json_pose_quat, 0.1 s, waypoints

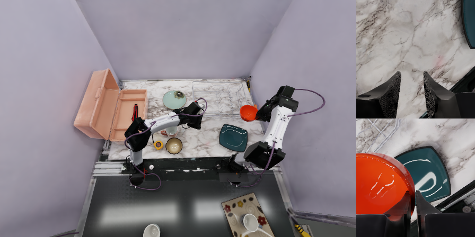R 240 -429 235, 39 -17 -90, -70 -69 -17, 6. L 247 -91 105, 27 -57 -78, -52 -77 38, 32. Camera -167 41 950, 49 0 -87, -1 -100 0
{"right": {"position": [0.240, -0.429, 0.235], "rotation": [0.001, 0.894, -0.391, 0.218], "gripper": 0.006}, "left": {"position": [0.247, -0.091, 0.105], "rotation": [0.259, 0.917, -0.222, 0.208], "gripper": 0.032}}

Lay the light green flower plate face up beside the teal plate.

{"right": {"position": [0.218, -0.417, 0.216], "rotation": [-0.015, 0.912, -0.349, 0.213], "gripper": 0.000}, "left": {"position": [0.270, -0.056, 0.117], "rotation": [0.178, 0.893, -0.339, 0.237], "gripper": 0.027}}
